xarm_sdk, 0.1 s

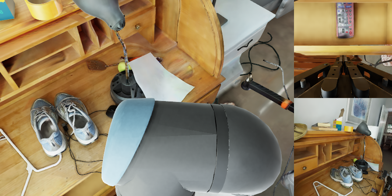R 411 -150 87, 19 0 -98, 0 -100 0, 1. Camera 176 31 1015, 44 -34 -83, -61 -79 0
arm.set_servo_cartesian([411.3, -149.9, 87.1, -179.8, -11.1, 0.0])
arm.set_gripper_position(11)

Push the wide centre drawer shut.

arm.set_servo_cartesian([440.4, -149.4, 84.7, -179.7, -16.6, 0.0])
arm.set_gripper_position(1)
